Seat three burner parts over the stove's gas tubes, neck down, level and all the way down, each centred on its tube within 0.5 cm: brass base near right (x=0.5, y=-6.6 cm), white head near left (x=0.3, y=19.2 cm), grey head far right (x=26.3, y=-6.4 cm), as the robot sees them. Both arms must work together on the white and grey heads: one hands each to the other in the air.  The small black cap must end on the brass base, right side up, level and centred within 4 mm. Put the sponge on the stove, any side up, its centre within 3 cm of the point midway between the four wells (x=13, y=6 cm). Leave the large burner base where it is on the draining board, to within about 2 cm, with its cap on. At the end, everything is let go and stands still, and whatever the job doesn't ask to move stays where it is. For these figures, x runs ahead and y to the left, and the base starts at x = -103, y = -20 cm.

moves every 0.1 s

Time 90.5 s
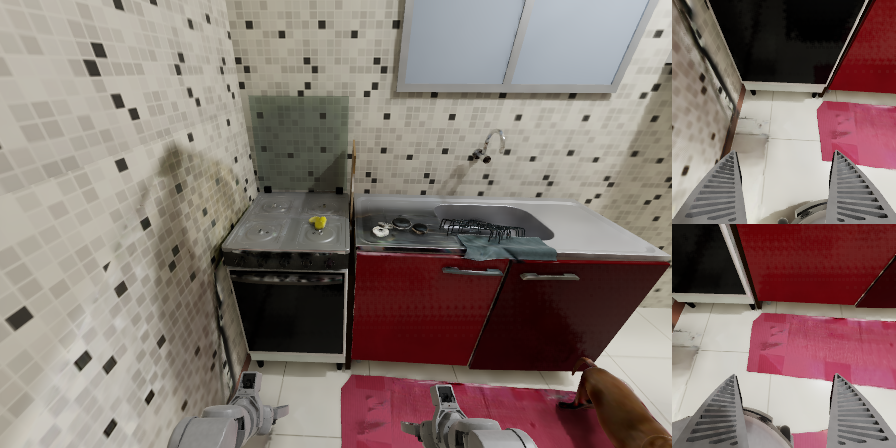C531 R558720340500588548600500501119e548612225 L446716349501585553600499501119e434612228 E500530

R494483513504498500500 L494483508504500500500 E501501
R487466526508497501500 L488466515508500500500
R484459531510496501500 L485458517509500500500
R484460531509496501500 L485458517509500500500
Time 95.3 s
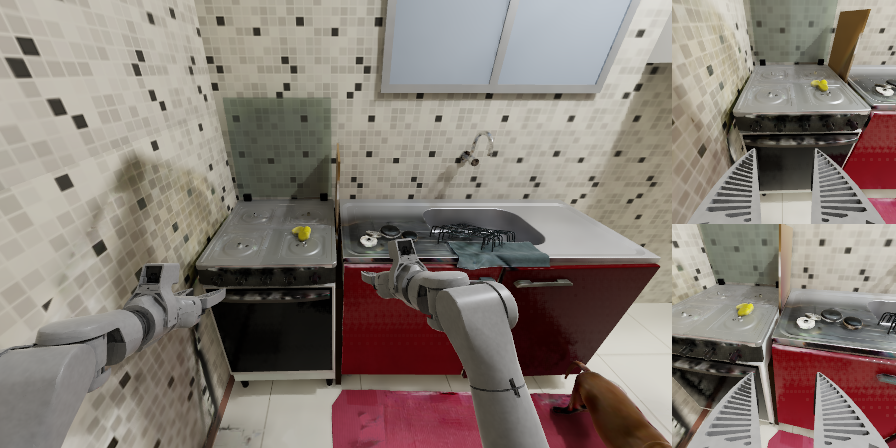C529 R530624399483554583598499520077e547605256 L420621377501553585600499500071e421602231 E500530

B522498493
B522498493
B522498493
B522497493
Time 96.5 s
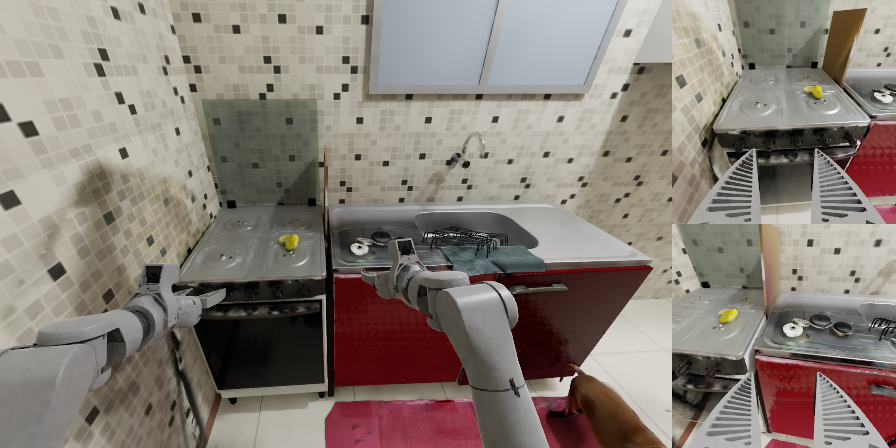C530 R530625401484554583598499520077e547606257 L420622378501553585600499500071e421604232 E500530

B522498493
B522498493
B522498493
B522498493
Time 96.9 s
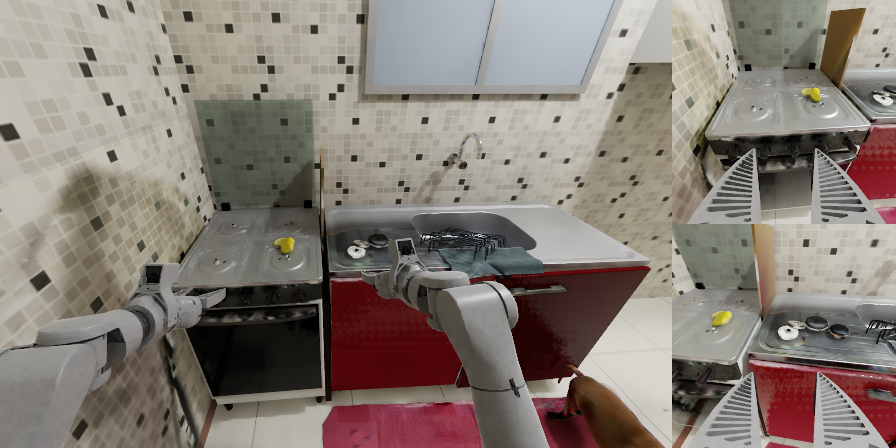C529 R528619399483554582598499521077e546600256 L418616376500553585600499501071e421598230 E500530

B522498493
B522498493
B522498493
B522498493
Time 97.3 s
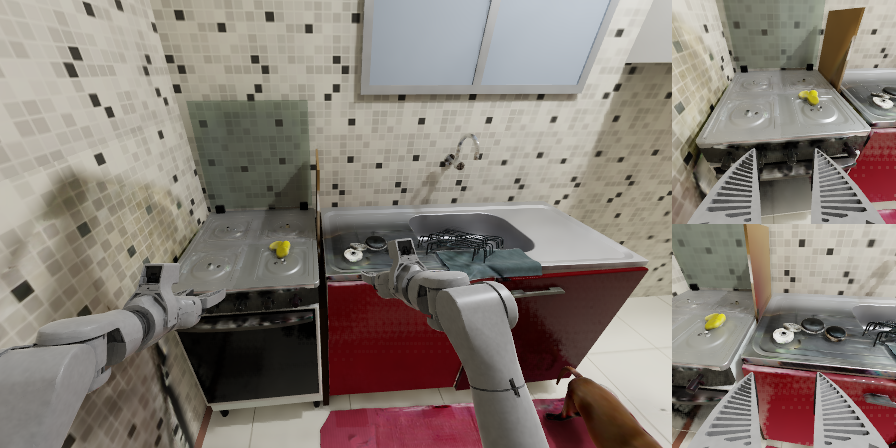C529 R529625401484554583598499519077e545606258 L418622379501553585600499499071e419604233 E500530

B522498493
B522498493
B522498493
B522498493
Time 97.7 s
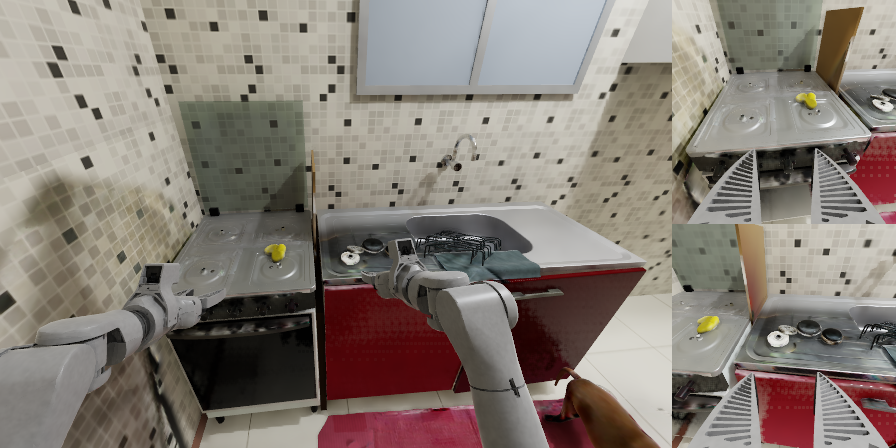C530 R531630403482554582598499522077e551611260 L422627379499553585600499502071e426608233 E500530

B522498493
B522498494
B522498493
B522498493
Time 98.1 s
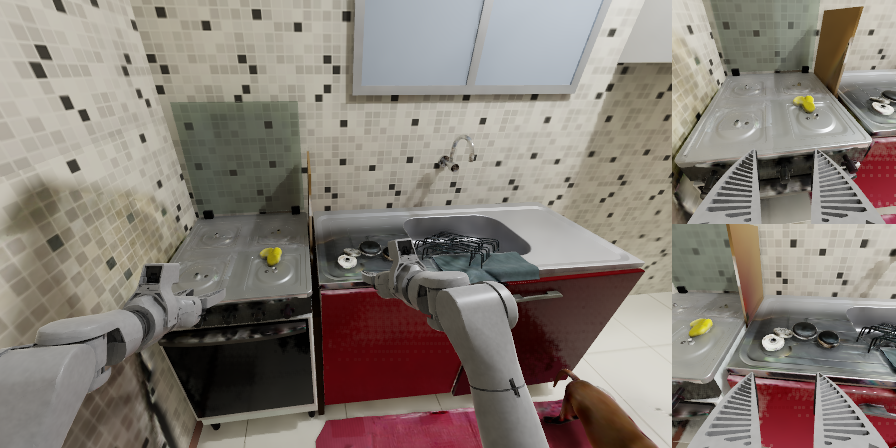C529 R528624403483554582598499520077e546605260 L418621380500553585600499500071e420603234 E500530

B522498493
B522498493
B522498493
B522498493
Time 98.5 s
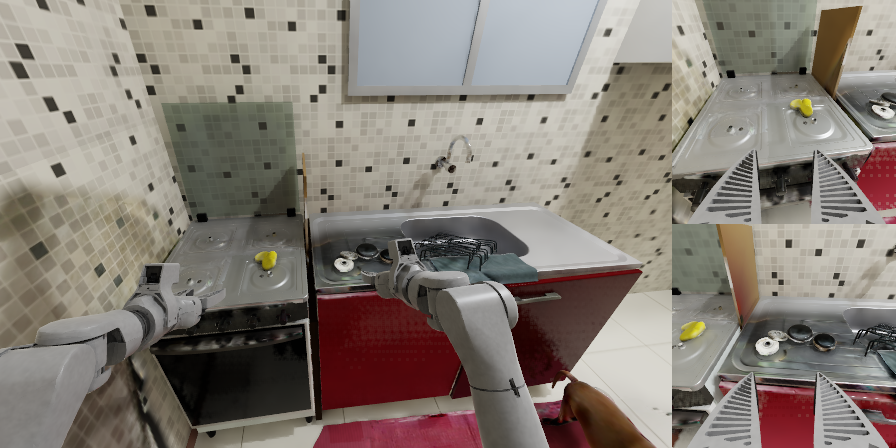C530 R530624400483554582598499520077e548606257 L420621377500553585600499500071e422603231 E500530

B522498493
B522498493
B522498493
B522498493
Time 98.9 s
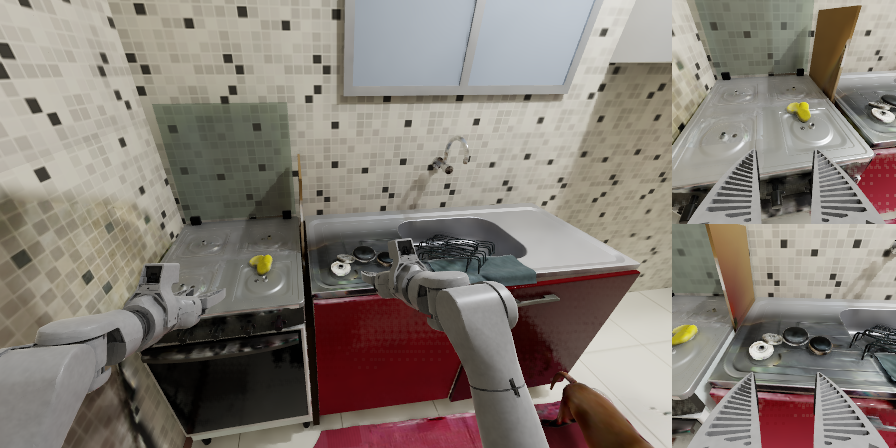C530 R530624400484554583598499520077e547605257 L420621378501553585600499500071e421602232 E500530

B522498493
B522498493
B522498493
B522498493
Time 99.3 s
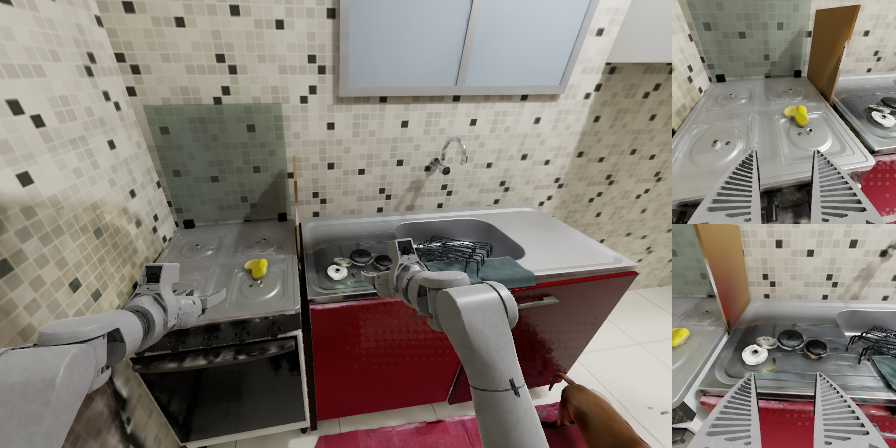C530 R524629402484554583598499520077e541610258 L414626380501553585600499499071e415608234 E500530

B522498493
B522498493
B522498493
B522498493
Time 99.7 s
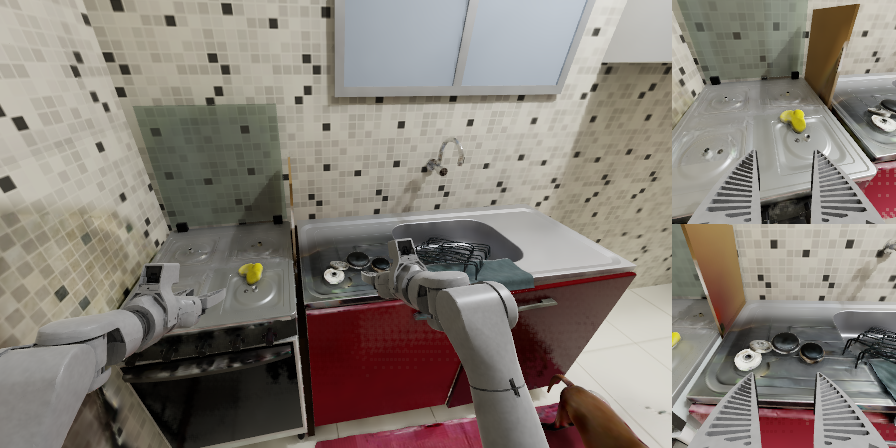C530 R531626399484554583598499520077e548607256 L421623377501553585600499500071e422604231 E500530

B522498493
B522498493
B522498493
B522498493
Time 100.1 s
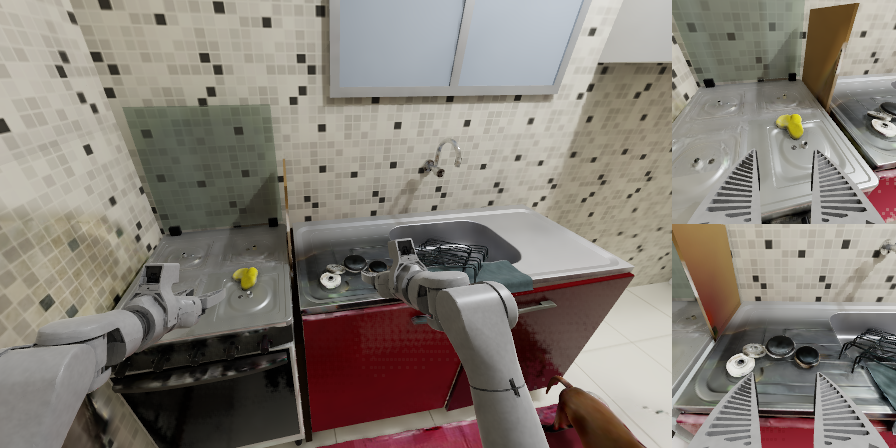C530 R529627399485554583598499519077e545608256 L419624378502553585600499498071e419606232 E500530

B522498493
B522498493
B522499493
B522499493
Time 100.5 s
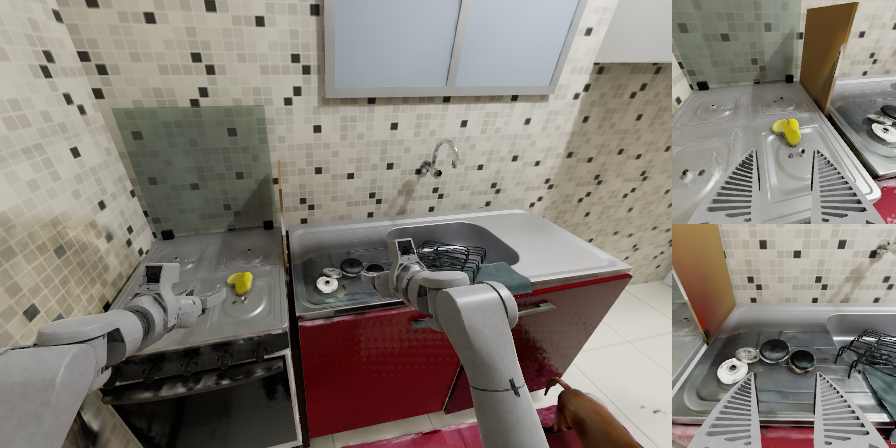C530 R537627400484554583598499520077e554608257 L427624378501553585600499500071e428606232 E500530

B522499493
B522498494
B522498493
B522498493
